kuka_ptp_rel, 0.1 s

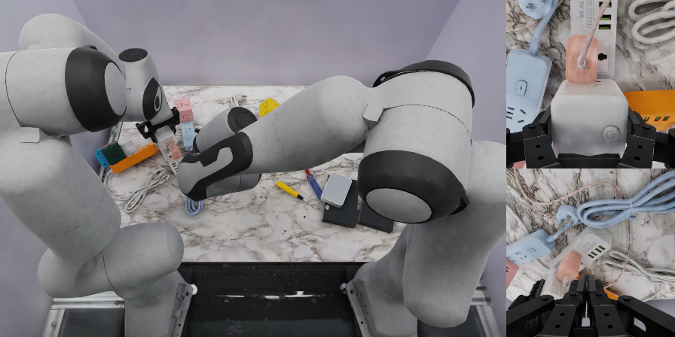R joints 68 15 -5 -134 45 184 82, 348 214 168, 31 46 -83, -92 36 -14, 1. L joints 12 9 -9 -142 4 151 104, 478 335 90, 0 1 -100, -52 85 1, 55. Camera -165 49 949, 51 -1 -86, -1 -100 0

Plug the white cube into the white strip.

R: GRIP(0.0)
L: PTP_REL {A1 -0.03, A2 -0.13, A3 0.04, A4 -0.14, A5 -0.23, A6 0.05, A7 0.23}
L: GRIP(41.8)
